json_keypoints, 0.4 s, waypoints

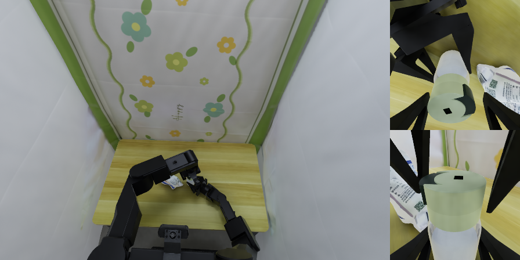R 490 -30 42, 58 81 -8, 82 -58 0, 52. L 491 -22 98, 3 3 -100, -50 87 1, 65. Camera -43 -70 1219, 62 2 -78, 4 -100 1
{"right": {"points": [421.0, -127.2, 51.7, 460.8, -8.8, 42.5, 519.6, -50.5, 42.2]}, "left": {"points": [487.5, -25.7, 218.2, 470.3, 15.6, 99.0, 512.7, -58.6, 97.8]}}

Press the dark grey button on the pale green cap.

{"right": {"points": [421.0, -127.3, 51.7, 477.3, -20.5, 42.4, 503.2, -38.9, 42.3]}, "left": {"points": [490.2, -28.0, 215.3, 460.4, 4.0, 95.4, 521.3, -58.1, 95.2]}}
